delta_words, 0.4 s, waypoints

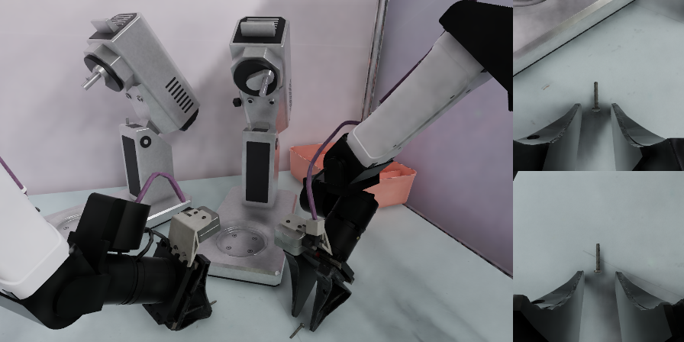R 81 380 362, -54 65 -53, -70 1 72, 30. L -78 381 385, 61 52 60, 70 0 -71, 26. Camera 399, 1 38 92, 100 -2 0

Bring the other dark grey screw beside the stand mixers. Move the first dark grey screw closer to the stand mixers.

R left 1 near 6 tipnear 1 L away 1 tipnear 1 close 1
